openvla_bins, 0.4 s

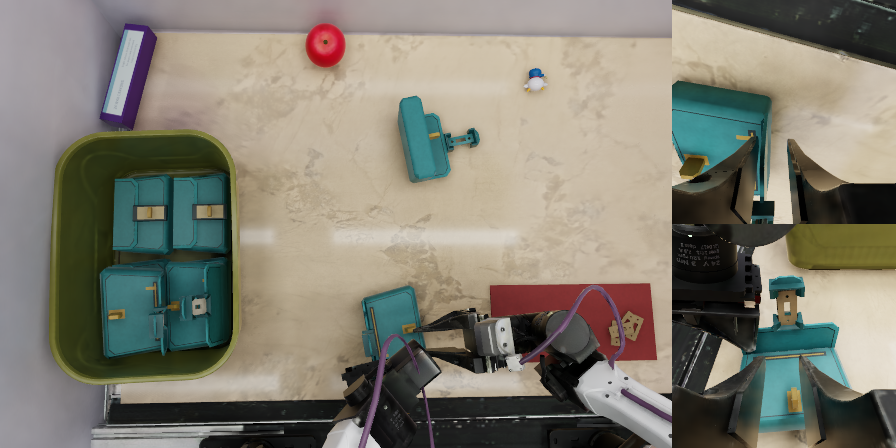R 137 185 731, -99 11 3, -11 -98 14, 30. L 60 251 785, 11 29 95, -97 26 4, 19. Camera 870, 4 -12 -99

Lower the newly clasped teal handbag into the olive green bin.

128 128 128 128 128 128 88 128 128 128 128 128 128 56
